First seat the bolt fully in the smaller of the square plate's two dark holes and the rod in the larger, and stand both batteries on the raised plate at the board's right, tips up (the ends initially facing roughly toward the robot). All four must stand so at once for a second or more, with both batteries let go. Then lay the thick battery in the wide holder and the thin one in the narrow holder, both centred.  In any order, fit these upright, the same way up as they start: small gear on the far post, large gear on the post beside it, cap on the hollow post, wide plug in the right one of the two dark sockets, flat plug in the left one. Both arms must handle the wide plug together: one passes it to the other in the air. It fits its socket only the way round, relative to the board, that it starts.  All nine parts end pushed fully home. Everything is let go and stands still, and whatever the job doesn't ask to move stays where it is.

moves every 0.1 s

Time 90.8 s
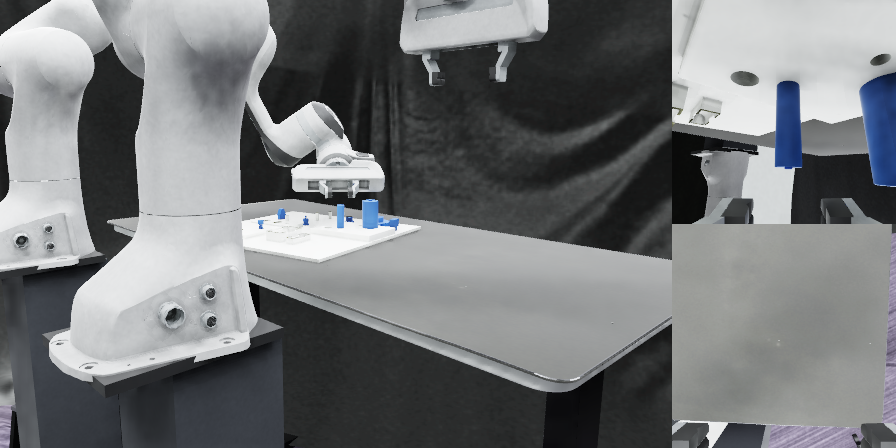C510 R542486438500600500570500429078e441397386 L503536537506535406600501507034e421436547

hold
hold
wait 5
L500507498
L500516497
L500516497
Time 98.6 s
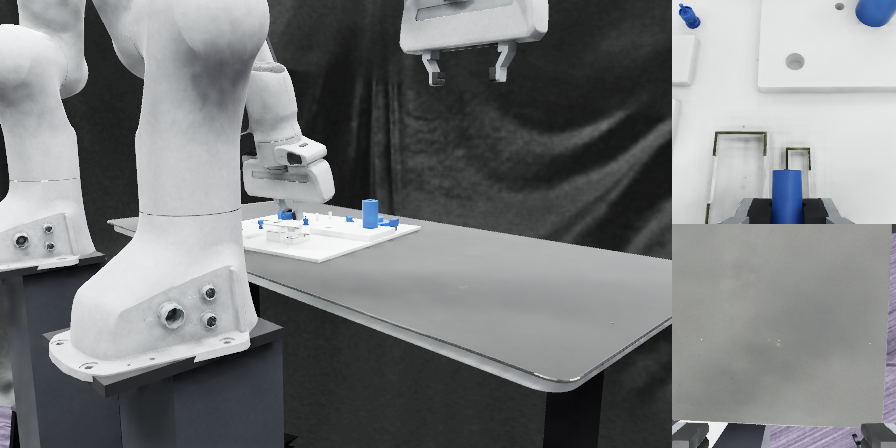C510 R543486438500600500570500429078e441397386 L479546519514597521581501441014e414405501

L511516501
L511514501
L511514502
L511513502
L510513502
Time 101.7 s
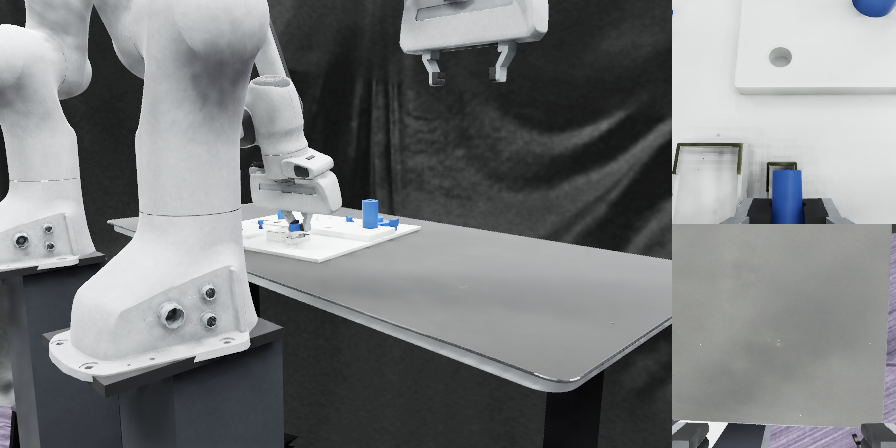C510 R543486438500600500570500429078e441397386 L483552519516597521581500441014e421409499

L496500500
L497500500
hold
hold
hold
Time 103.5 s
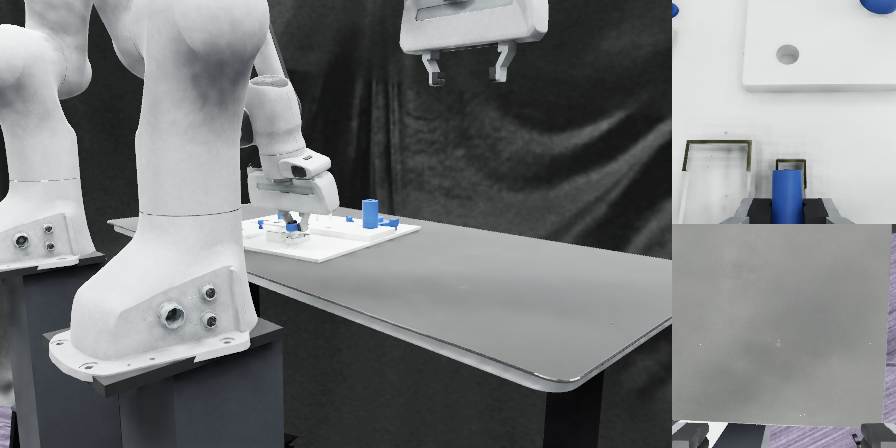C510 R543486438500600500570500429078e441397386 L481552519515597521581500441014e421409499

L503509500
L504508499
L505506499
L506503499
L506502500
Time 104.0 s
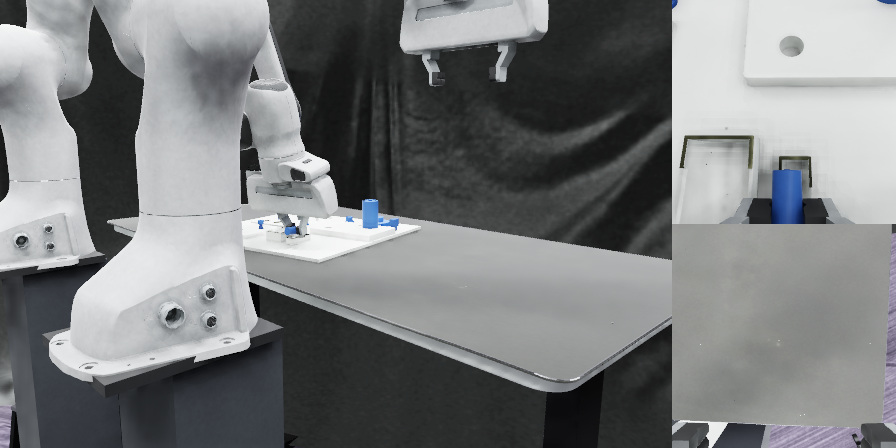C510 R543486438500600500570500429078e441397386 L481553519515597521581500441014e422410498

L505502500
L504502500
L503502500
L503502500
L503502500
L503502500
L503502500
L503502500
L503502500
L503502500
L503502500
L503502500
L501500500
L499498500
L499497500
L499495500
L500492499
L501489498
L501490498
L499492498
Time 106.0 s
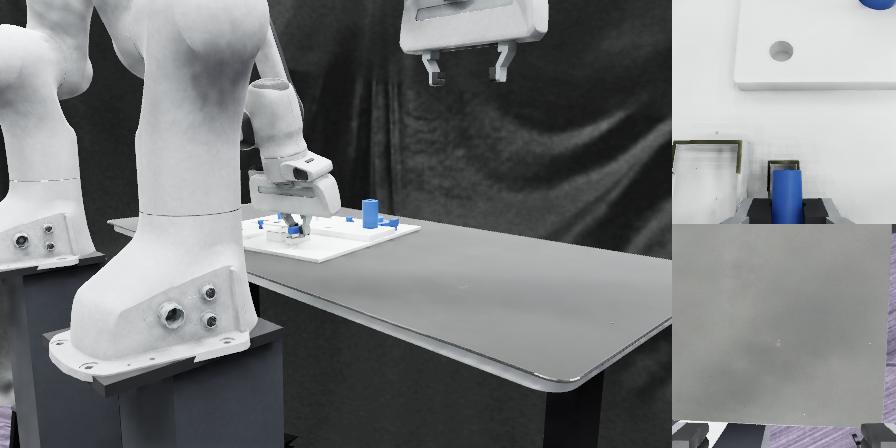C510 R543486438500600500570500429078e441397386 L482553519516597521581499441014e423410498

L497493499
L496494500
L496495500
L496495500
L496496500
L496496500
L496496500
L496496500
L496496500
L496496500
L496496500
L496496500
L496496500
L497495500
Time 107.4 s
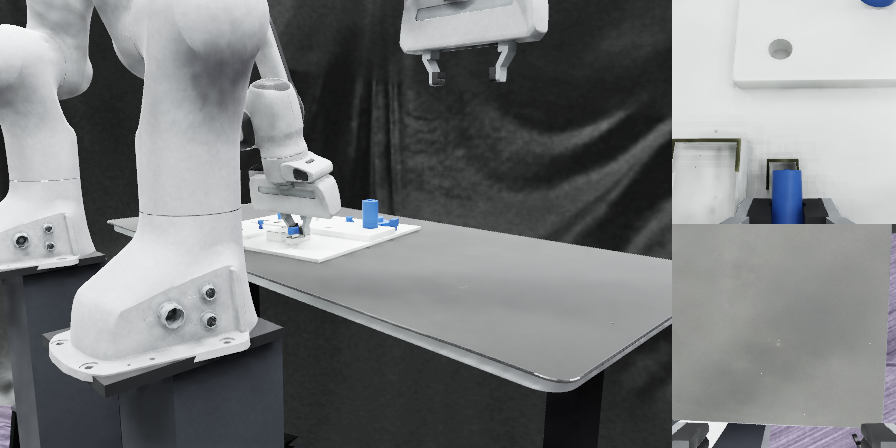C510 R543486438500600500570500429078e441397386 L482553519515597521581500441014e422410498

L497495500
L497495500
L497496500
L498497500
hold
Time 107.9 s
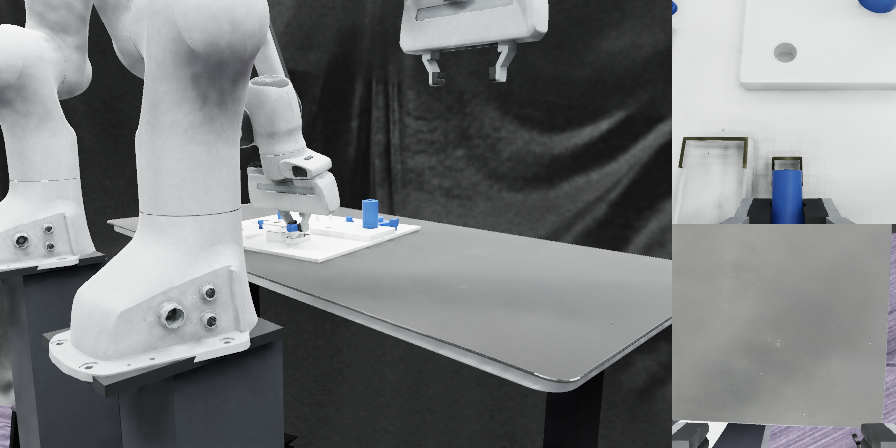C510 R543486438500600500570500429078e441397386 L482551519515597521581500441014e421409499

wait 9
L501503501
L501504501
L502506502
L502507502
L502508502
L502509502
L502509502
L503510502
L503509502
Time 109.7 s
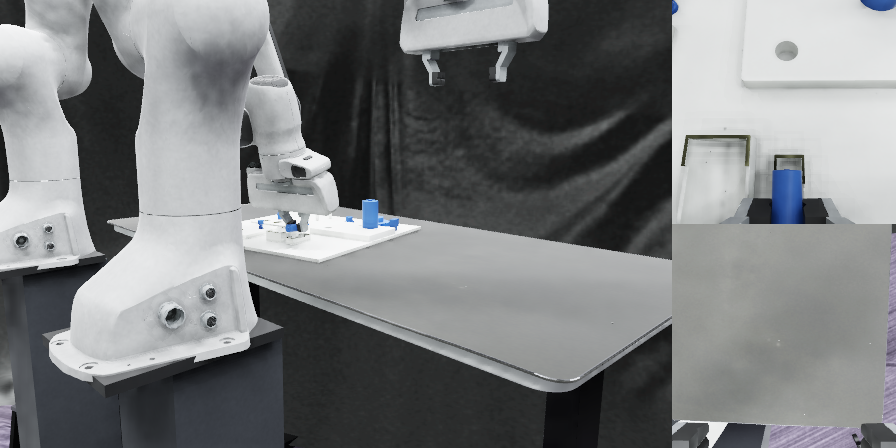C510 R543486438500600500570500429078e441397386 L481552519515597521581500441014e421409499

L503509502
L504508502
L504508502
L504507502
L505506501
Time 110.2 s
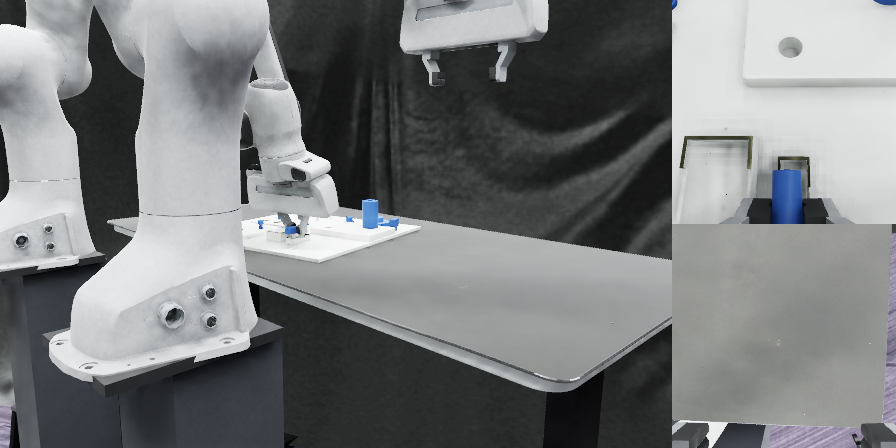C510 R543486438500600500570500429078e441397386 L481553519514597521581500441014e422410499

L505504500
L500500500
hold
hold
hold
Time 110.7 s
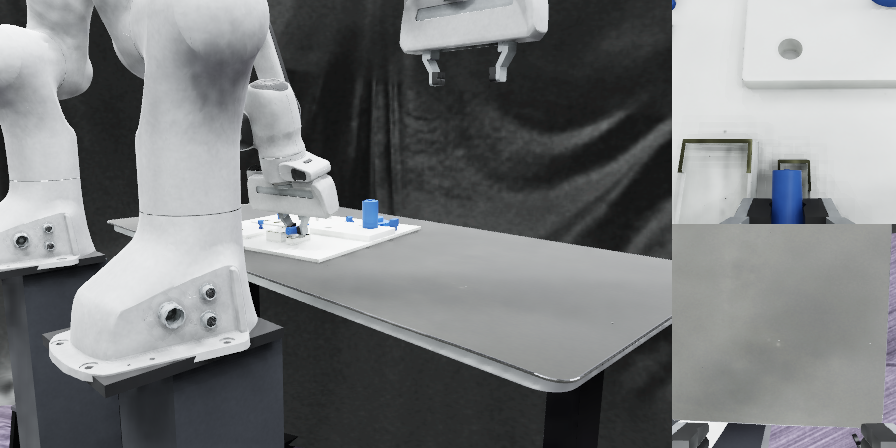C510 R543486438500600500570500429078e441397386 L481553520515597521581500441014e423410498

hold
hold
hold
L500499499
L499498499
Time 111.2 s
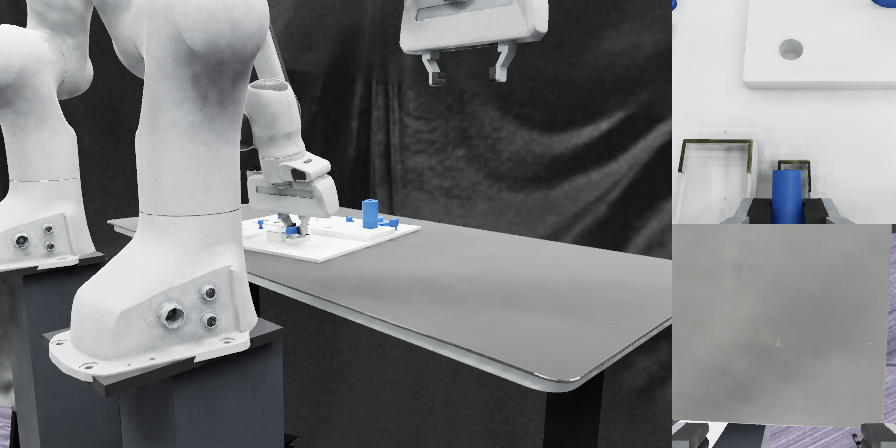C510 R543486438500600500570500429078e441397386 L481553520515597521581500441014e423410498

L499496499
L501493497
L502489495
L502491495
L502492496
L501493498
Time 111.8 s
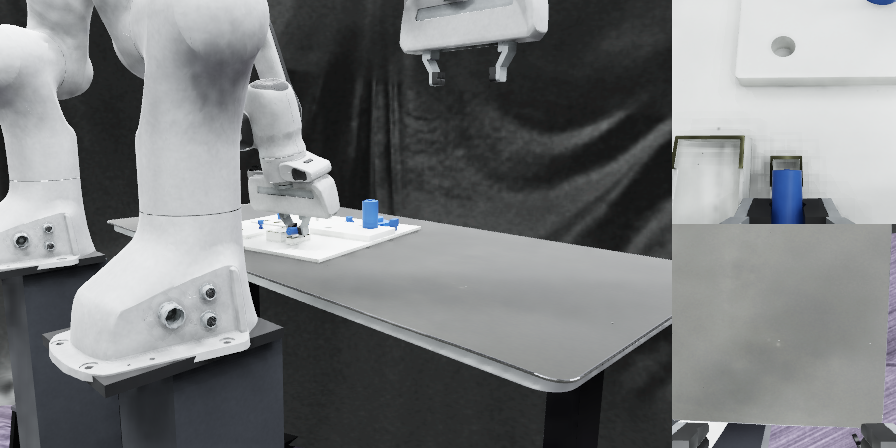C510 R543486438500600500570500429078e441397386 L482553519515597520580500441014e423410498

L500493500
L500494500
L500495500
L500495500
L500495500
L500495500
L500495500
L500495500
L500495500
L499495500
L499495501
L499495501
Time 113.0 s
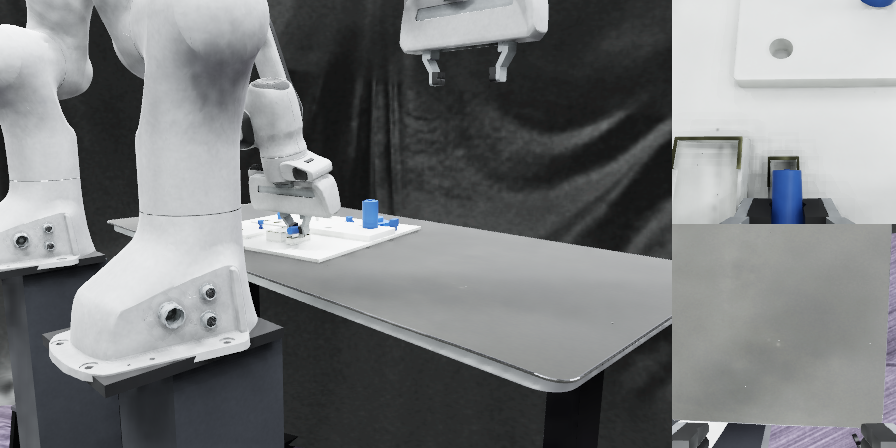C510 R543486438500600500570500429078e441397386 L482553518515597521581500441014e422410498

L498497500
L498498500
L497500499
L496501498
L496501499
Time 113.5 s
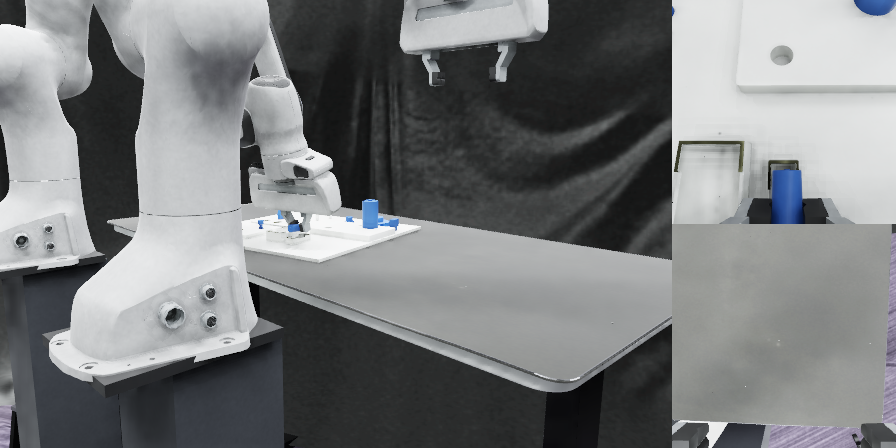C510 R543486438500600500570500429078e441397386 L482552519515596521581500441014e421410498

L497501499
hold
hold
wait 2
L501501500
L502502501500502499490
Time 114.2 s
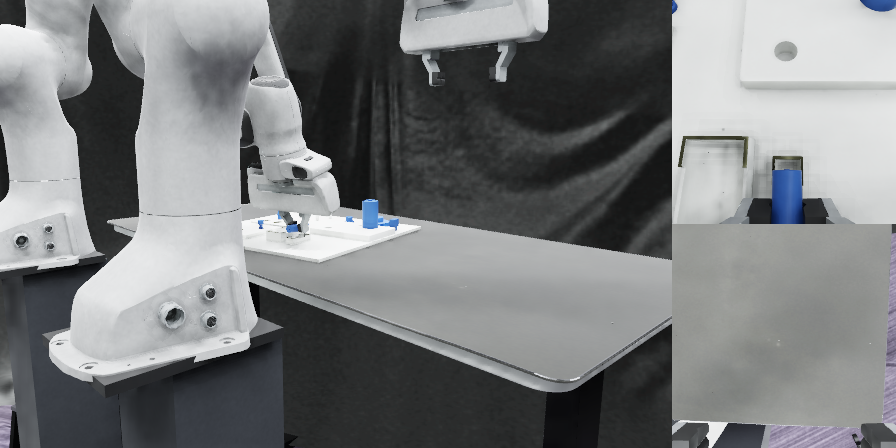C510 R543486438500600500570500429078e441397386 L482552519515597521581500442014e421409498

L502504501
L502505501
L502506502
L502508502
L502508502
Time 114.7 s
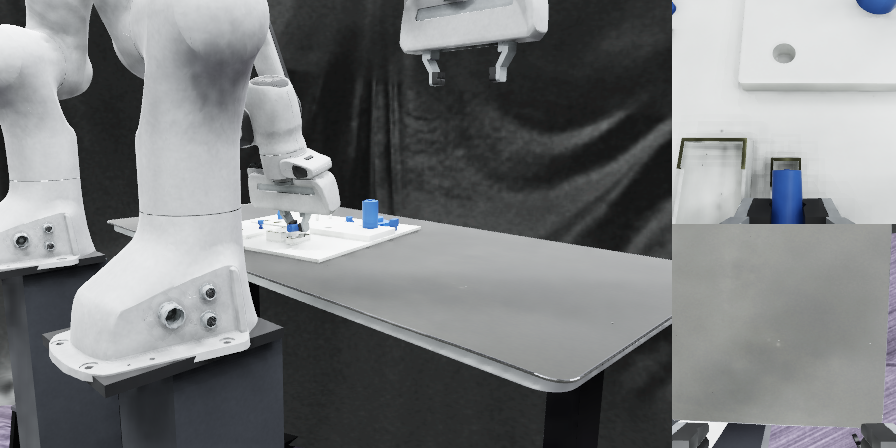C510 R543486438500600500570500429078e441397386 L482552519516597521581499441014e421409498

L502509502
L501509501
L501509501
L501509501
L502509502
L502509502
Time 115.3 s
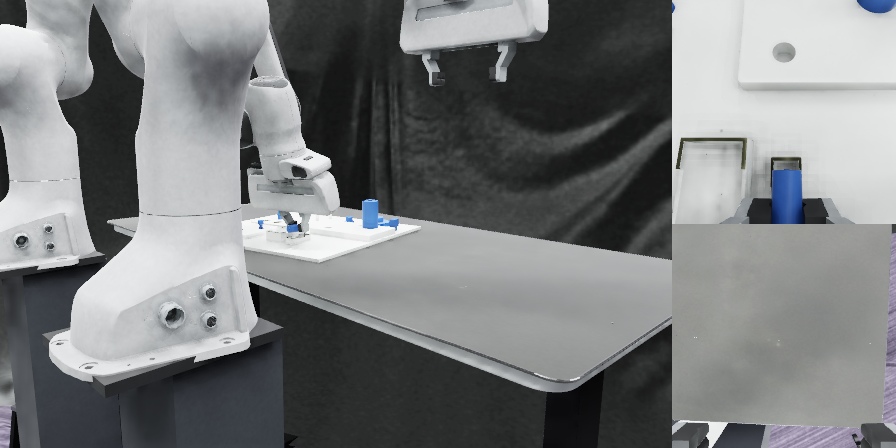C510 R543486438500600500570500429078e441397386 L482552519516597521581499441014e422410498

L502508502
L503506501
L504503501
L503502501
L503500501
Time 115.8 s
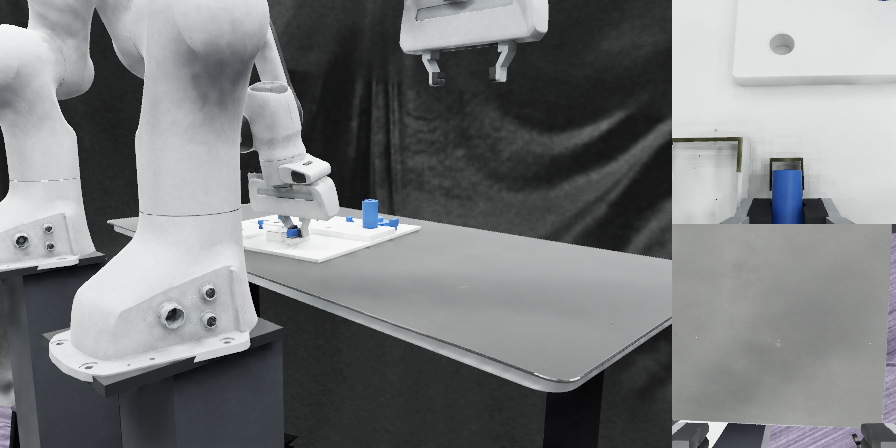C510 R543486438500600500570500429078e441397386 L482554519516597520580500440014e424411497

L502499501
L501498501
L500498500
hold
hold
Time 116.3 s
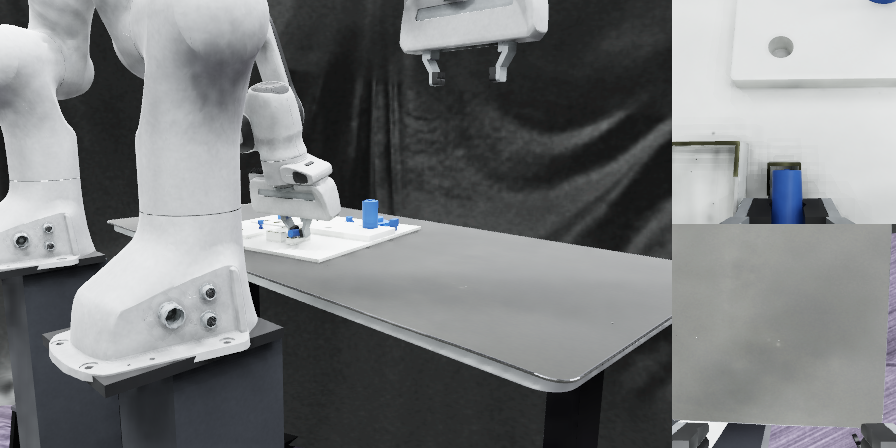C510 R543486438500600500570500429078e441397386 L482554519516596521580499440014e424412497

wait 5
L500498501
L501499502
L501499502
L502499503
L502499503
L502500503
L501500503
L501500502
L501500502
L501500502
L501500502500500501514
L500501502500500501506
L500501500500500501506
hold
L498500501
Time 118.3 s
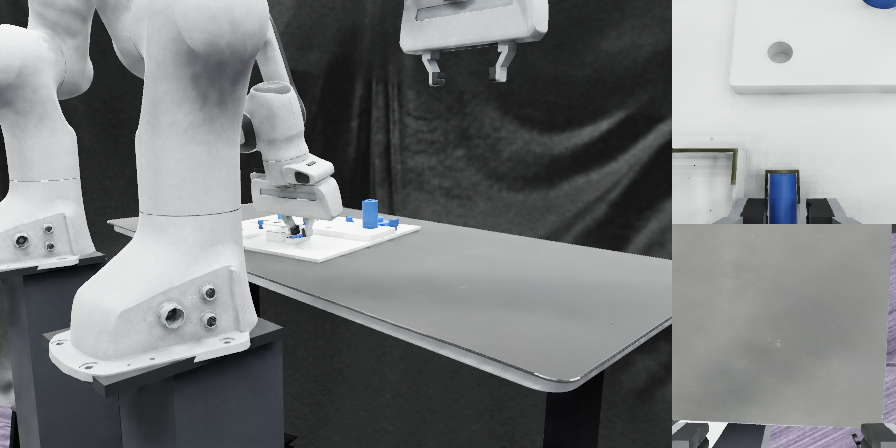C510 R543486438500600500570500429078e441397386 L483554520516596521580500441019e424412498

hold
hold
hold
hold
hold
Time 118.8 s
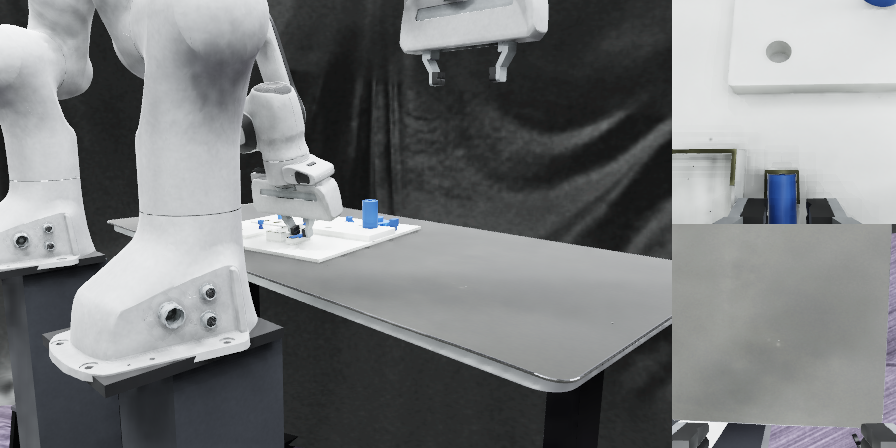C510 R543486438500600500570500429078e441397386 L483554520516596521580500440019e424412498

hold
hold
hold
hold
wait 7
L499488501
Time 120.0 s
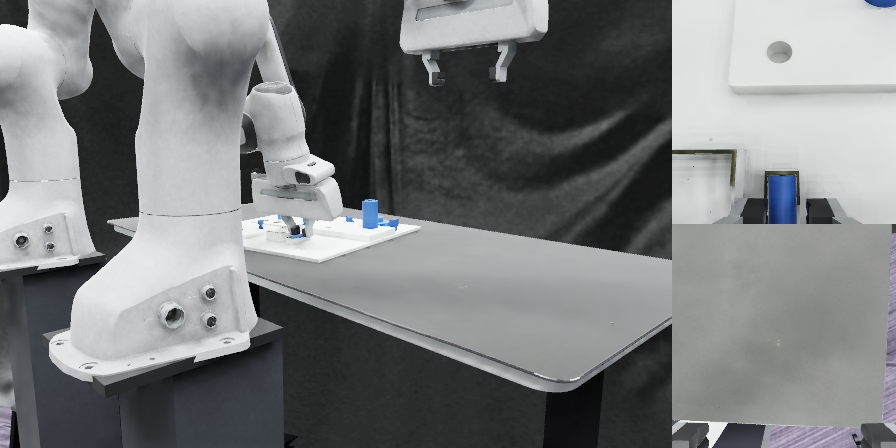C510 R543486438500600500570500429078e441397386 L483554520515597521580500441019e424411498

L500476501501499501500
L507471506505495506500
L515469509509491510500
L523472508502490511500
L532478506494489509500
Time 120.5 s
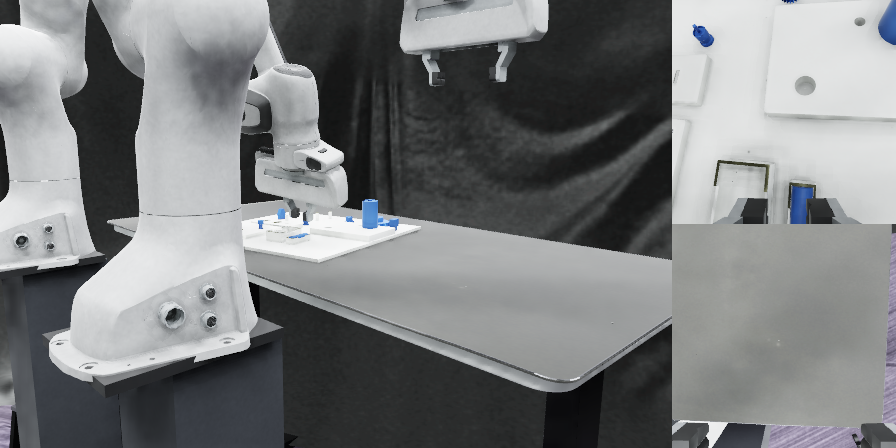C510 R543486438500600500570500429078e441397386 L484545523501597526585513449019e416406501

L535486506486490506529
L534492509481490504529
L533495510479491502518
L533497509478491502500
L535498507478491502500
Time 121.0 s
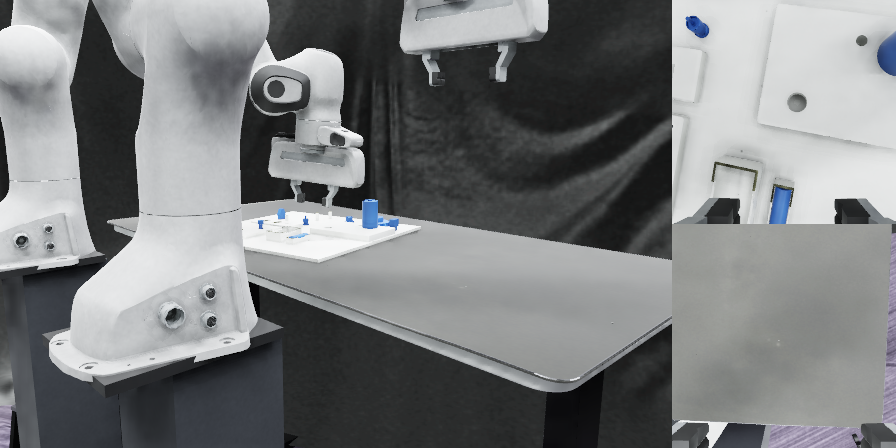C510 R543486438500600500570500429078e441397386 L489539527492600500590507457047e413405508

L537500505477490502500
L539502505477490502500
L540504505477490502500
L540504507476490502500
L540504508476490503500
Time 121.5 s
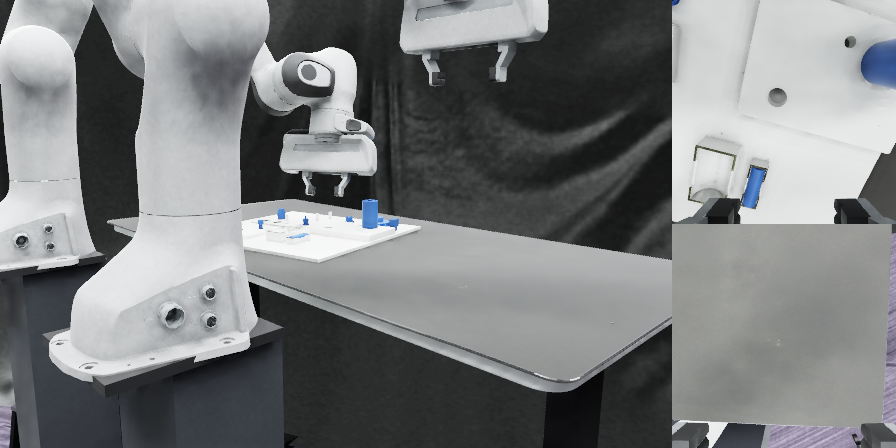C510 R543486438500600500570500429078e441397386 L495535528490595469595499467047e415409516

L540504509476490503500
L540504510476489503500
L539504510476489503500
L539504510476489503500
L538504511476489503500
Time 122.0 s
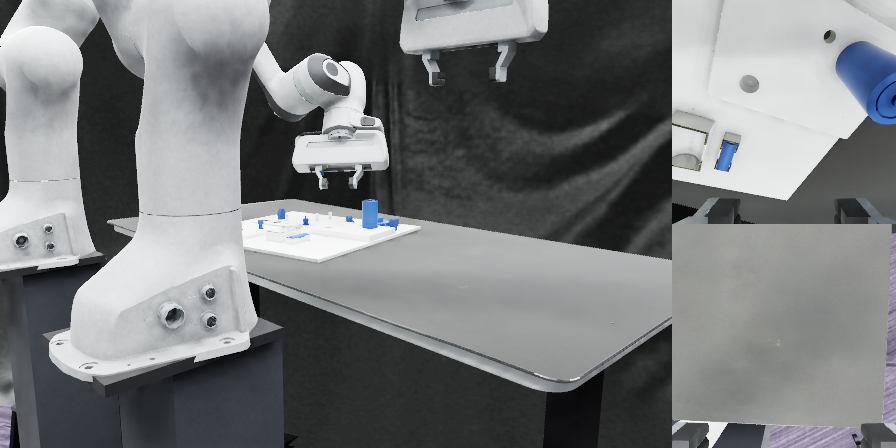C510 R543486438500600500570500429078e441397386 L502531531492580441598495480047e418416526

L537504512476489504500
L537504512476489504500
L536505513476489504500
L536505513476489505500
L535505513476489506500
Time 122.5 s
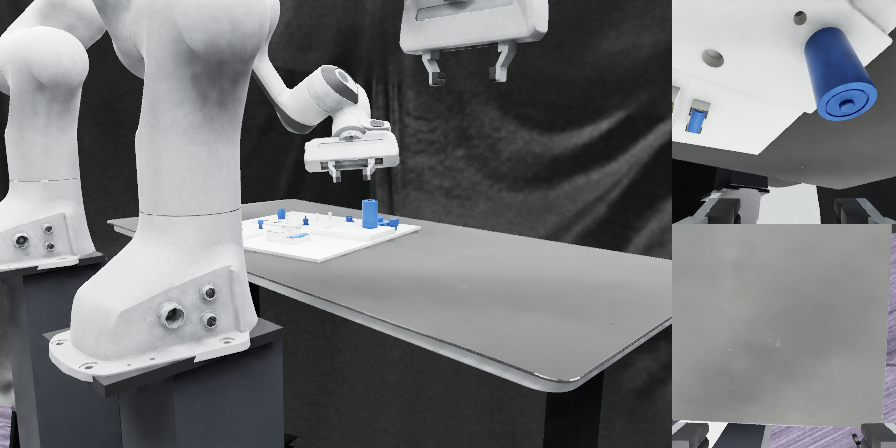C510 R543486438500600500570500429078e441397386 L509527533499558418600493493047e421426537

L535507514476489507500
L533509513477489507500
L528512511483492507500
L523518509490494506500
L518521506494496506500
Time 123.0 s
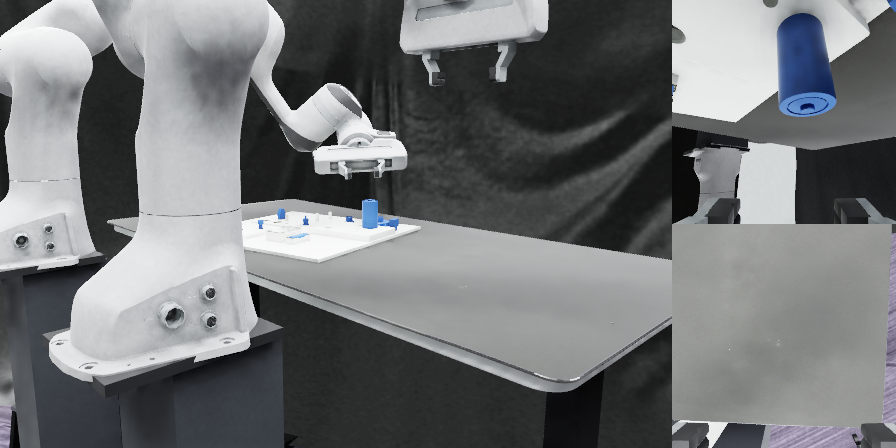C510 R543486438500600500570500429078e441397386 L515526536505537407600495503047e424437545

L516521504497497506500
L514521503497498506500
L514522504498498506500
L513523504498497505500
L513521504499497505500
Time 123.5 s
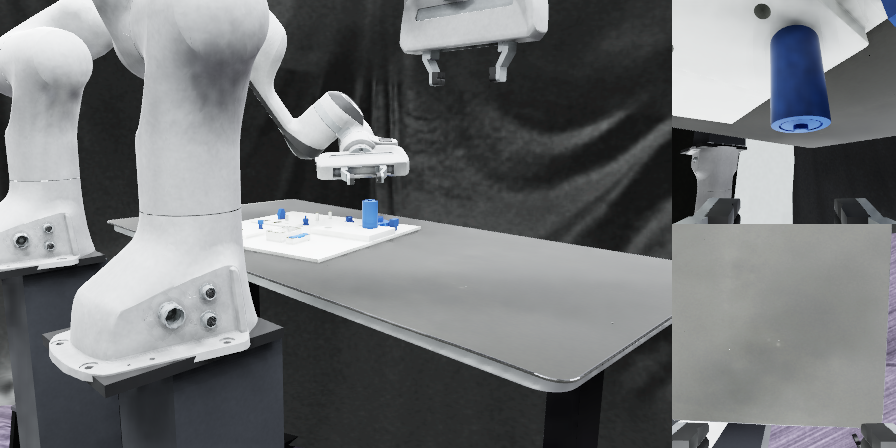C510 R543486438500600500570500429078e441397386 L516529537506535406600495504047e425440546

L512518503499498505500
L512516503499498505500
L511515503500498505500
L511515503500498505500
L511515503500498505500
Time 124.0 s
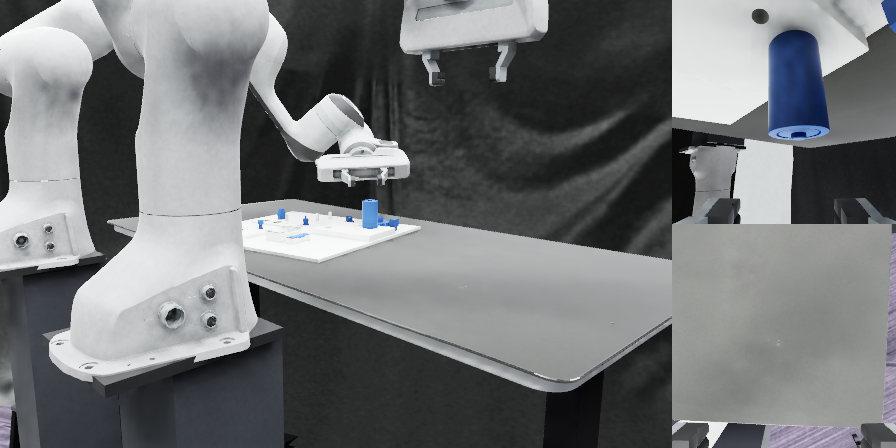C510 R543486438500600500570500429078e441397386 L517530537506534406600496505047e425442547

L510514503500498505500
L509512503500499504500
L506508503
L504504502
hold
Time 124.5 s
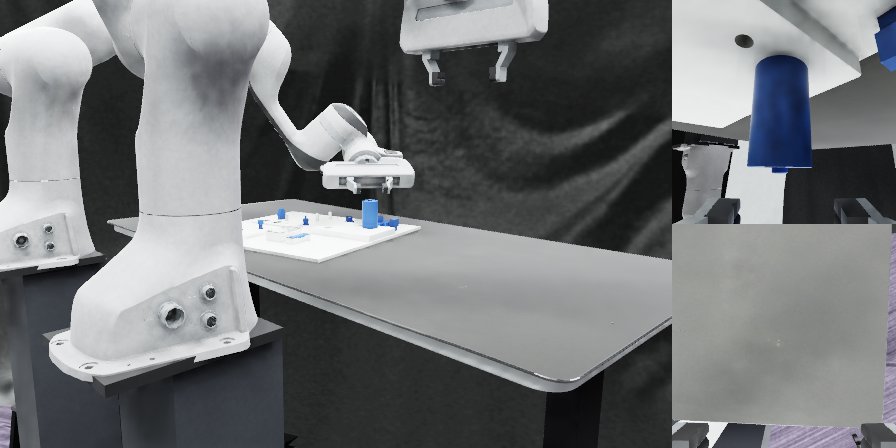C510 R543486438500600500570500429078e441397386 L520534537507532406600500508047e427447548

L498497501502502500500
L496497501
L495498500
L495498500
L496498499
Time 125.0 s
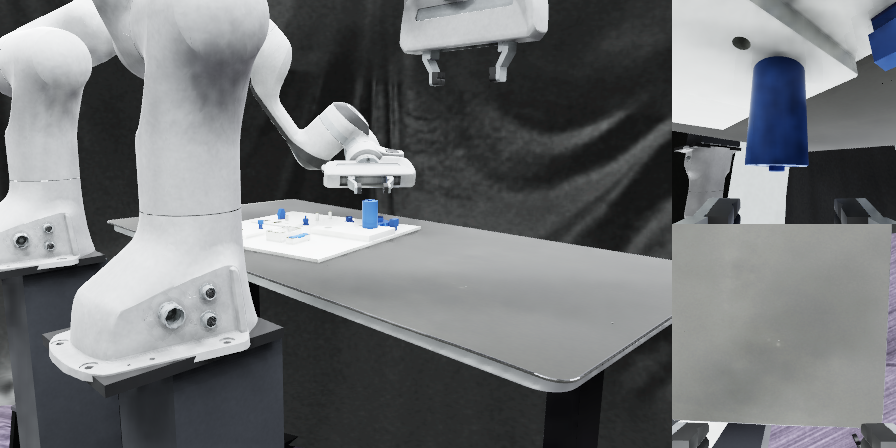C510 R543486438500600500570500429078e441397386 L520534537506533406600500506047e427447548

L497498499
L497498500
L497498500
L497498500
L497498499
L497499499
L497500499
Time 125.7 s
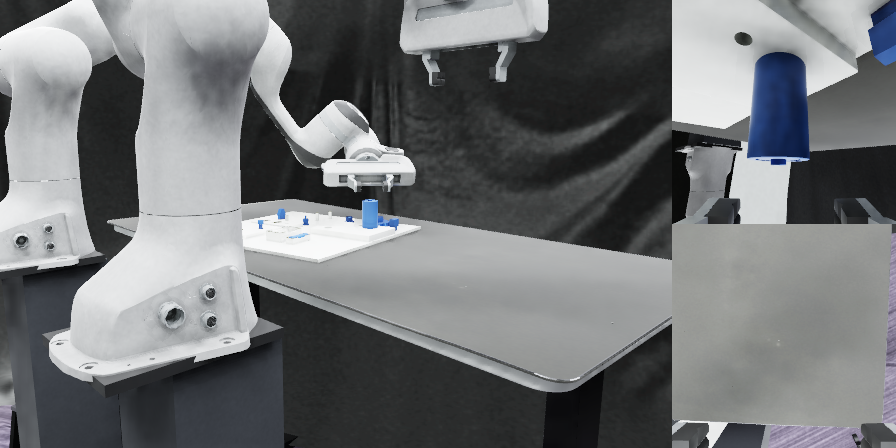C510 R543486438500600500570500429078e441397386 L519533537505534406600500506047e427447547

L497501499
L498501500
hold
hold
hold
